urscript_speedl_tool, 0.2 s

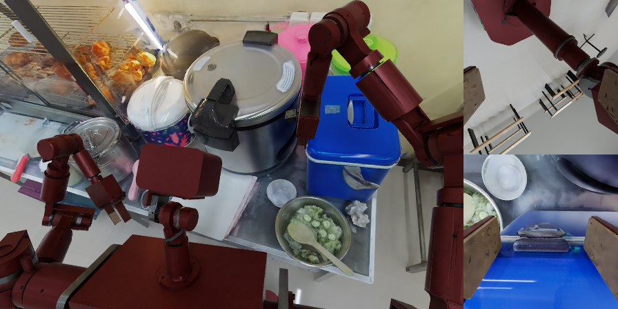R 121 561 405, -3 100 -2, 23 3 97, 56. L -473 714 235, 38 64 -67, 80 -59 -12, 74. Base. Head -10 66. Camera 841, -12 84 53, 99 15 0

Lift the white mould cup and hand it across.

speedl(in_tool([0.000, 0.000, 0.000, 0.00, 0.00, 0.00]), a=5) # right
rq_move(63) # right
speedl(in_tool([0.000, 0.000, 0.000, 0.00, 0.00, 0.00]), a=5) # left
rq_move(0) # left
set_base([0.000, 0.000, 0.00])
set_head([0.00, 0.00])
